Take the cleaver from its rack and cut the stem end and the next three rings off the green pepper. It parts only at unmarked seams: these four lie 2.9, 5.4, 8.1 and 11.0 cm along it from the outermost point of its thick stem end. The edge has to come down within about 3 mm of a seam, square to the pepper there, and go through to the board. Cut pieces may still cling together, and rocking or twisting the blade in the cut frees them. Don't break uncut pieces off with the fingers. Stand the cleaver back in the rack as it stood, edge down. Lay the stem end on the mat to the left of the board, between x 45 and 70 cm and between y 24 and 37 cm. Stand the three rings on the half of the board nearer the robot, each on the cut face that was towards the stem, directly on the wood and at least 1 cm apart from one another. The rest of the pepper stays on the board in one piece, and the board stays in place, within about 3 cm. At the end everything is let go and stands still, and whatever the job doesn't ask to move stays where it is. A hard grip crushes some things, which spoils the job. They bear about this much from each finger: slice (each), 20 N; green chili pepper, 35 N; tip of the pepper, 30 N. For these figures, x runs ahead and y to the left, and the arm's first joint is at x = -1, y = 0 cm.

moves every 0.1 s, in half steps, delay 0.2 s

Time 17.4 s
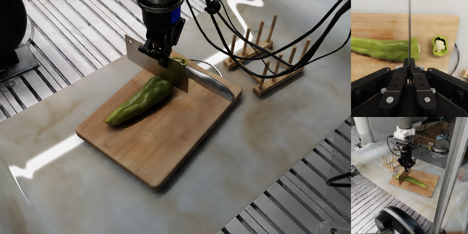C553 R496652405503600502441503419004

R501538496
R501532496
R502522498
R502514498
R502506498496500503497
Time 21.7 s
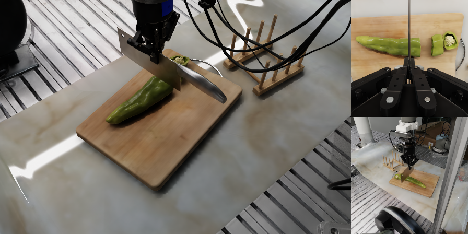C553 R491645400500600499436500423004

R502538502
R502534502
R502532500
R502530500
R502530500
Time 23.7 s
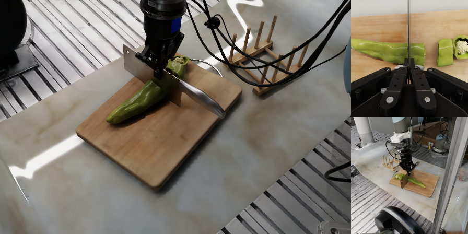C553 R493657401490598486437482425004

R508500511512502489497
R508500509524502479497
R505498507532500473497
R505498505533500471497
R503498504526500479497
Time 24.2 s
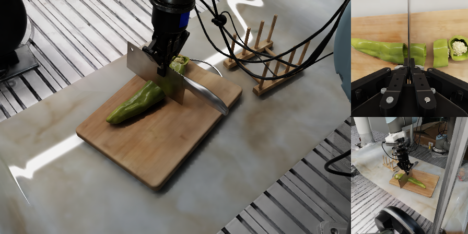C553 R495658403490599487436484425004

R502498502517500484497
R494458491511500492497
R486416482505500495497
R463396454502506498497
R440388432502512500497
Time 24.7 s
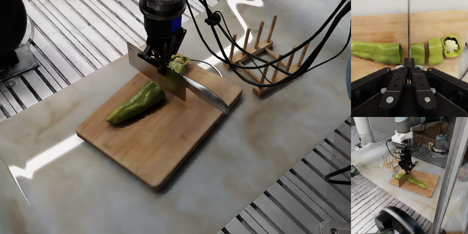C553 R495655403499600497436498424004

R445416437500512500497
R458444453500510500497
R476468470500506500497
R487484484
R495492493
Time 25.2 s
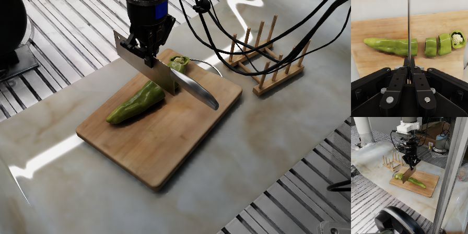C553 R488642396500600498432498427004

R497496496
hold
hold
hold
hold
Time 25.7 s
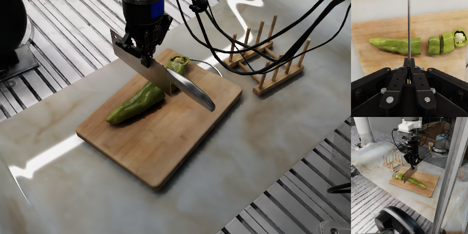C553 R487641394500600498432498427004

R500512502
R500524500498500502497
R500536500496500503497
R502544500
R502546500
R502546500
R502544500
R502538502
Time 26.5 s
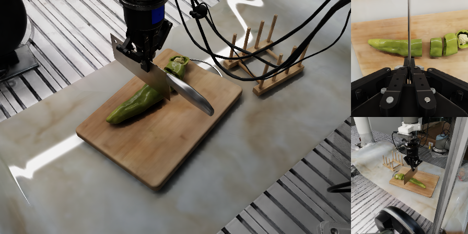C553 R487646394498600497432497427004

R502536502
R502532502
R502532500
R502530500
R502536500
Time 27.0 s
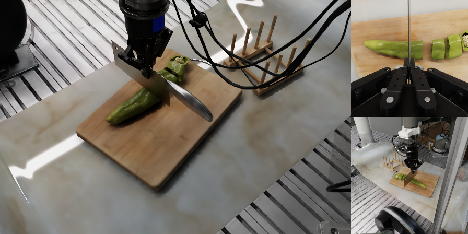C553 R487651394498600497432496427004

R502544500
R502544500
R502542500
R504536499
R502526502
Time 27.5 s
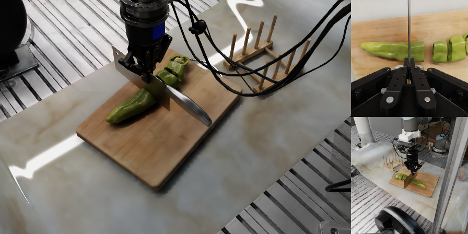C553 R487655394498600497432496427004

R502518502
R504508501494502503497
R505502503493502505497
R509502506483502516497
R512502512472500524497
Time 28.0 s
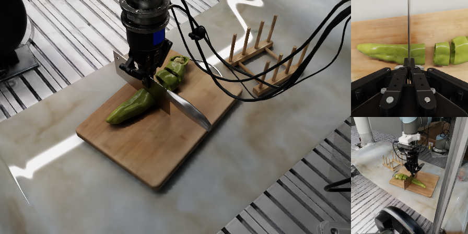C553 R487657395497600495431495427004

R516504517464500534497
R518506521459500539497
R513504516476500523497
R508502509493500505497
R500502502510500490497
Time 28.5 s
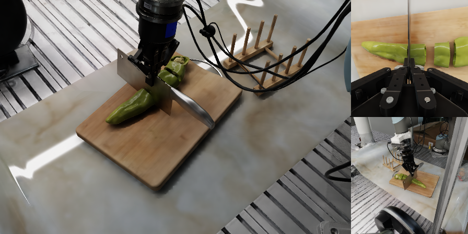C553 R489657396484597480434475430004

R497502496522500479497
R493500495529500472497
R492498491533500469497
R487498486526500477497
R484498481517500484497
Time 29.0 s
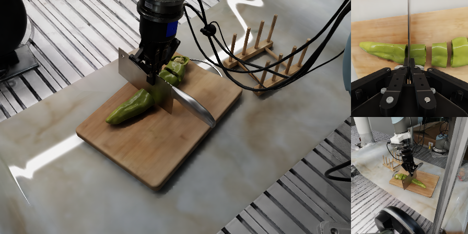C553 R488657396491599488432485428004

R479500478511500492497
R477502474505500495497
R474502472
R474502470
R479502478
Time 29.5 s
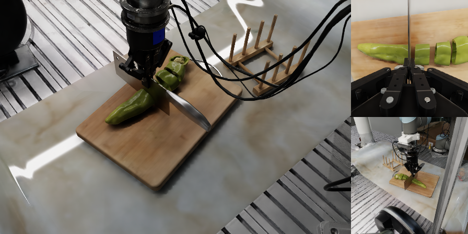C553 R486657393498600496431495427004

R487502484
R502460502
R515420515
R528402527
R536396538
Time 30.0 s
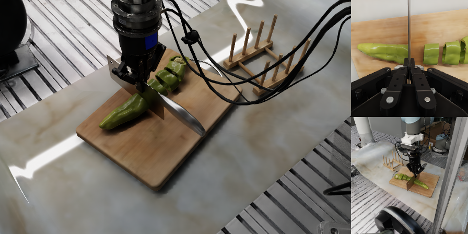C553 R484653391498600496431496427004

R541402541
R541408543
R533432532
R523454524
R513474514
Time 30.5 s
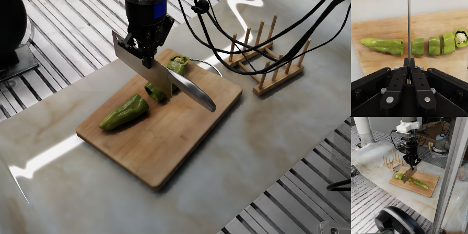C553 R489640396498600496431496427004

R508488509
R505494505
R503498504
hold
hold
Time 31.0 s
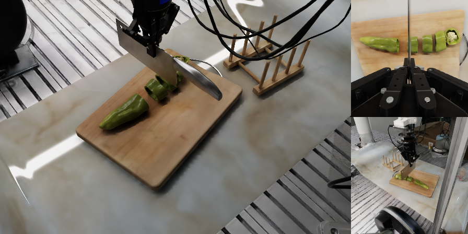C553 R490637398498600496431496427004

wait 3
R514500508498502500497
R551498531493504503497
R608494561485508507497
R670488589476512515497
R725478609472516522497
R690478587475514519497
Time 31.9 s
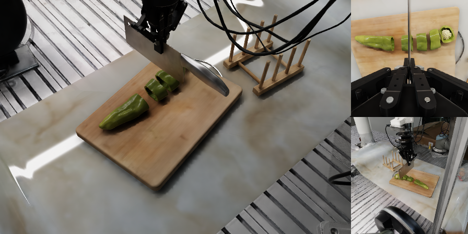C553 R498637403497600492430492429004

R714472585476516525497
R723464577477518531497
R734460571480520534497
R721458559485520536497
R677466543490518531497
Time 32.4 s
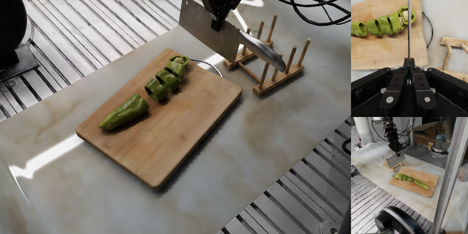C553 R531633417483596480426474437003

R621476525494512522497
R572484514496508513497
R536490507499504506497
R517494503
R506498501
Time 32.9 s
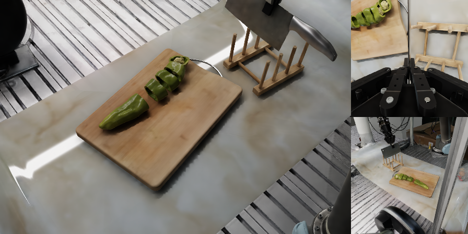C553 R552629422470593477426462444003

hold
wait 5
R498512498
R498524498498500500497
R500534498
R500542498496500499497
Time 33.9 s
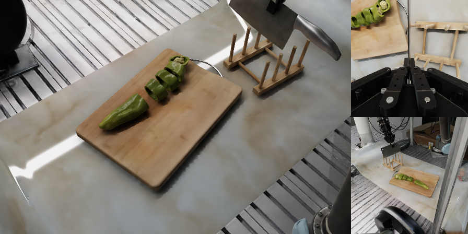C553 R553629422469592477426462445004

R500548498
R500552498
R500548498
R500548498
R498548498
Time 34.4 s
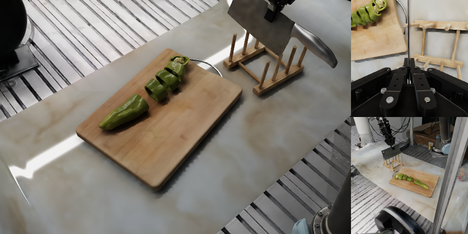C553 R553635422470592476426461445004

R497550496
R495550497
R495552497
R495552497
R495546497
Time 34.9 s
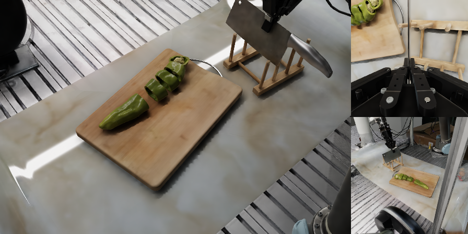C553 R553642421470592476426461445004

R495546497
R495546497
R495548497
R493550497
R493552497
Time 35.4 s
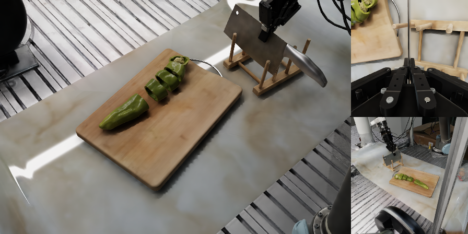C553 R552649421470592476426461445004

R493552495
R493546497
R495540497
R495536497
R495528497
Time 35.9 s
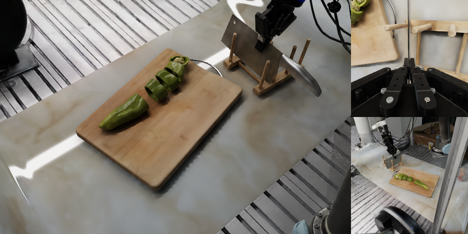C553 R551655420470592476426461445004

R498520498
R498514498498500500540
R500508500498500500540
R500506502498500500540
R502504502498500500540
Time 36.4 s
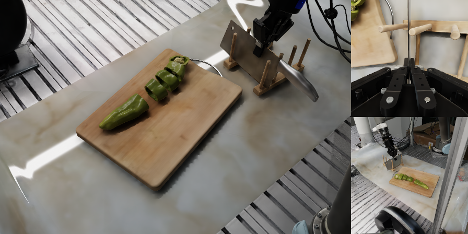C553 R551658420470592476426461445004

R514462511498500500540
R527420521500500500538
R529396523500500500524
R526386519500500500522
R521388514500500500516
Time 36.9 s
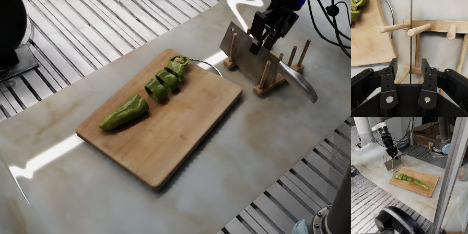C553 R552654421469592475426460446049

R516390511500500500505
R512416508
R509442504
R507464503
R504480501
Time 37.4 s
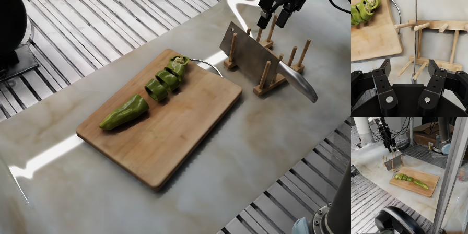C553 R555639423469592474426460446066

R504488501
R502492502
R502496502
hold
hold
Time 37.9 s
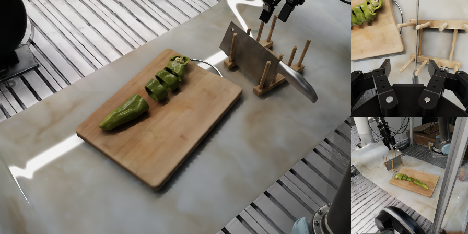C553 R555637423469592474426460446066

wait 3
R498502500502498500500
R494504499504492499500
R488510500506482501500
R480514502511470502500
R470520504515458503500
R462526505517446503500
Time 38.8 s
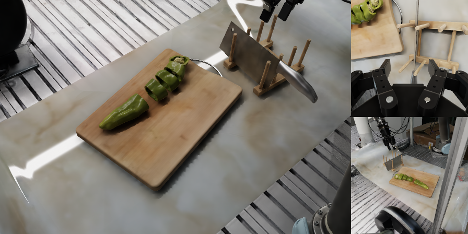C553 R555637424471592475428462442066

R452532505521434504500
R444538507523424504500
R436542506525414505500
R430544508527406505500
R424546507527398505500
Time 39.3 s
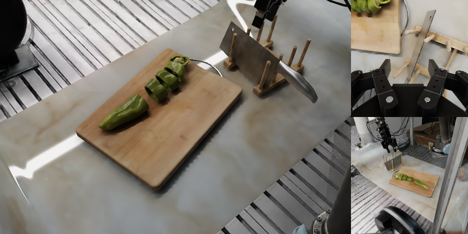C553 R548641425476594477452468418066

R418548506529392504500
R413548505529386504500
R409548503529384504500
R407546502527382505500
R404544498525380503500
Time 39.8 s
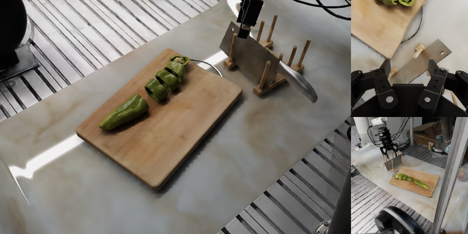C553 R537647426485597482503482402066

R404544496525382501500
R403542494522384500500
R405540492522388500500
R407536492520392498500
R413534491518398499500
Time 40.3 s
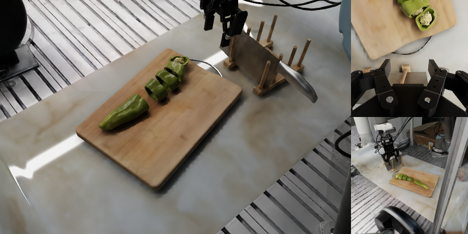C553 R522653426493599489560495420066

R418530489516406497500
R424528488514414497500
R432524487511426496500
R443522489509436496500
R453518489507450497500
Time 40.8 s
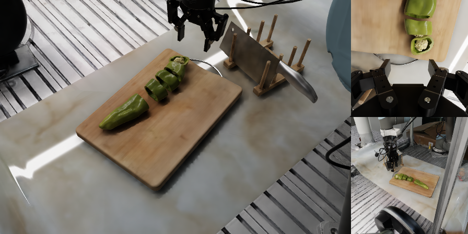C553 R510657425498600496591500458066

R466514492506464497500
R478510494504476499500
R487508494502486500500
R493506495500492500500
R497504496
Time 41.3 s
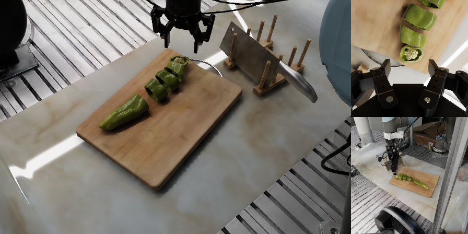C553 R504659424499600500598500479066

R497504496
hold
hold
hold
hold
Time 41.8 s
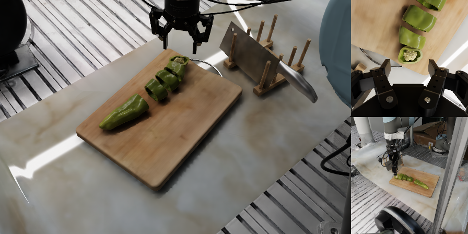C553 R504659424499600500598500481066

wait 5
R502510502
R502522502
R502534502
R502542502
R502546502
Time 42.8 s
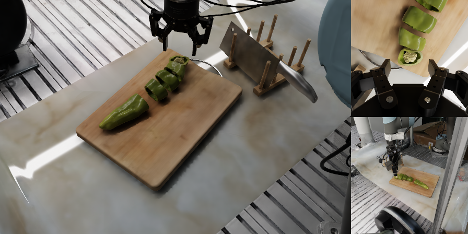C553 R504661424500600499598500481066

R502548502
R503550504
R503540504
R502530502
R500520502
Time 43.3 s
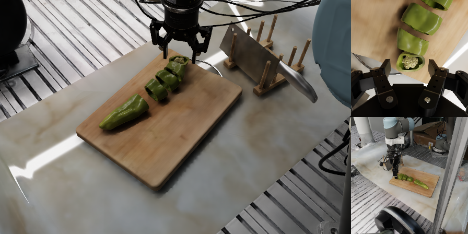C553 R504668424500600499598500480066

R500512502502500500479
R500506502502500500479
R500502502500500500479
hold
R500464500500500500489
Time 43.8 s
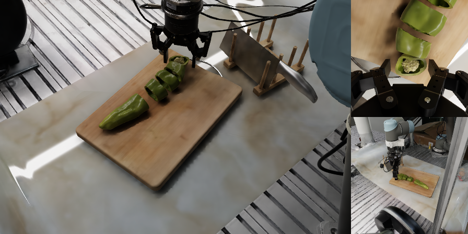C553 R504670424500600500598500480056

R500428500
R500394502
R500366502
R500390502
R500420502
